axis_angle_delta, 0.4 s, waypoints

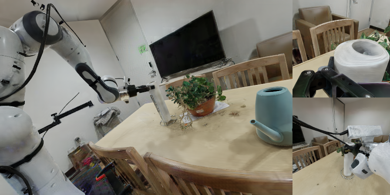R 658 211 267, 90 -37 -21, -38 -93 0, 80. Camera 159 -549 426, 47 85 -22, 75 -52 -40

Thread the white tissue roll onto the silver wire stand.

position: 0.9 0.2 -0.6; rotation: 0.79 -0.62 0.01 0.5; gripper: 8.4
